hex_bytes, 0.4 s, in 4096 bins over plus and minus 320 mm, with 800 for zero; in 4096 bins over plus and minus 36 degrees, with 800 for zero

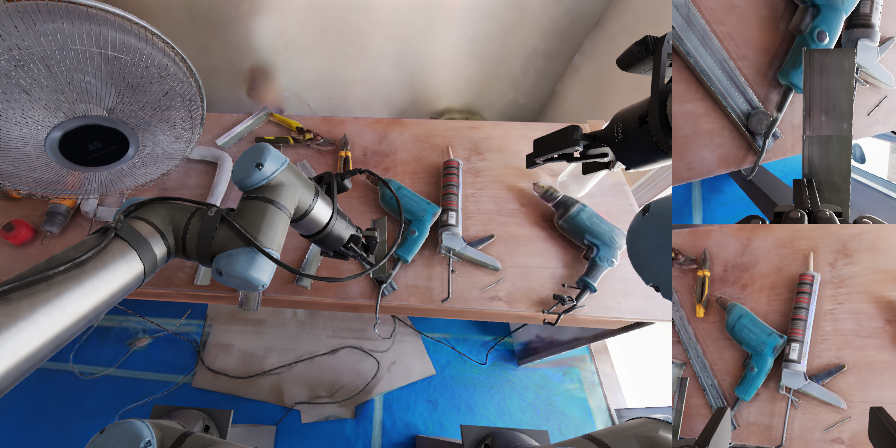R 316 395 327, -16 90 41, 98 18 -1, 87. L 49 612 279, 56 83 -6, 83 -56 -5, 1. Camera 764, -2 86 51, 100 3 0

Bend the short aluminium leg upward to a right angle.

7BA601B11C61604922004800800800800800800FFF
